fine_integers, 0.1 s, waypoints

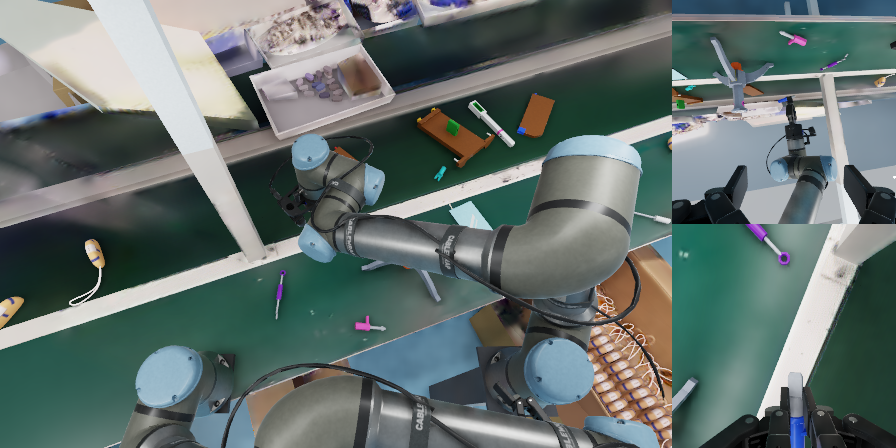R 397 95 109, 0 1 -100, 76 65 1, 15. L -50 -188 296, 82 49 -30, -48 87 11, 88. Camera -80 39 1008, 46 1 -89, -1 -100 -2
39701,9508,10902,-13092,-28524,-120,1467,-4994,-18815,29645,-3938,18572,4513,8760

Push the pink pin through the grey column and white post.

35384,10900,8484,-14048,-28065,-134,43,-5039,-18816,29627,-3888,18631,4426,8760
